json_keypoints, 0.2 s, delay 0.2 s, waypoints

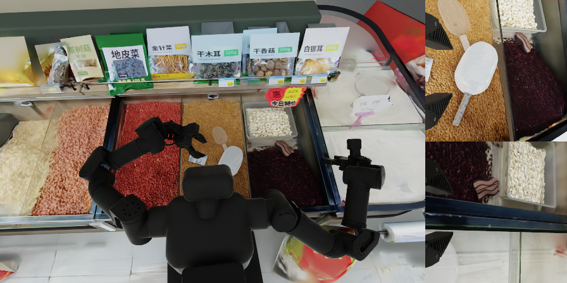R 321 -646 170, 60 8 -79, 4 -100 -7, 57. L 399 1 240, 3 -59 -81, -97 16 -16, 65. Camera -195 -9 1281, 52 -3 -85, -8 -100 -1
{"right": {"points": [248.6, -656.0, 265.6, 319.1, -608.3, 172.7, 322.5, -684.6, 167.6]}, "left": {"points": [395.0, 71.9, 336.8, 357.6, 8.0, 233.1, 440.7, -5.8, 246.9]}}

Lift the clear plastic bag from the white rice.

{"right": {"points": [271.1, -706.1, 256.8, 342.4, -669.7, 160.6, 341.9, -740.4, 159.5]}, "left": {"points": [394.9, 71.7, 336.9, 357.5, 7.8, 233.2, 441.0, -6.1, 247.1]}}
